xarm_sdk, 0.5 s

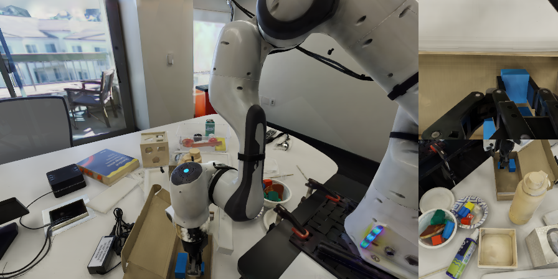R 306 318 24, -6 -6 -100, -72 70 0, 29. Camera 22 541 631, 67 -59 -46, -65 -76 2
arm.set_servo_cartesian([306.1, 318.4, 23.6, 179.8, -4.8, -134.3])
arm.set_gripper_position(279)

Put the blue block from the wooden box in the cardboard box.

arm.set_servo_cartesian([306.7, 320.5, 21.8, 179.8, -4.4, -134.4])
arm.set_gripper_position(45)
